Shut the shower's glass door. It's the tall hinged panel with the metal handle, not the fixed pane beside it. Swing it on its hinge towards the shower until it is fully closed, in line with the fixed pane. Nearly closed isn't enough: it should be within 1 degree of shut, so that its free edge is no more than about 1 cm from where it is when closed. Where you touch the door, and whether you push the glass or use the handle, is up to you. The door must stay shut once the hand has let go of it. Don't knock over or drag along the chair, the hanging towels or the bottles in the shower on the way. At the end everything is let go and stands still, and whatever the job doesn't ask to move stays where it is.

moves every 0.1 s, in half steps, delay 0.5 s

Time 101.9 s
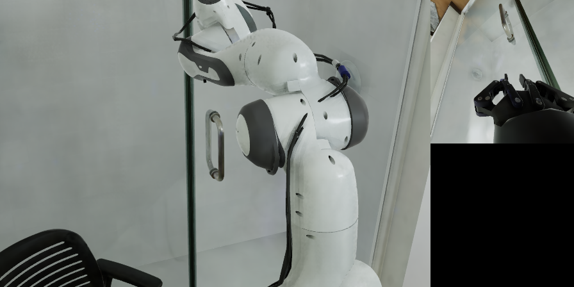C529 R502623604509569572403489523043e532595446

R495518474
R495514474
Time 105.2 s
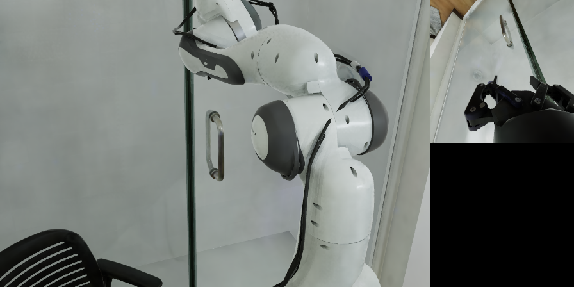C529 R502620594507571570403488522088e537593438

hold
hold
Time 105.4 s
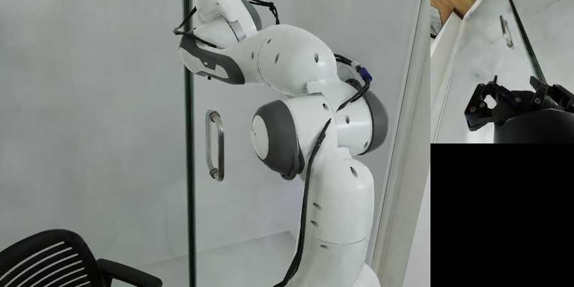C529 R502620594507571570403488522088e537593438

done
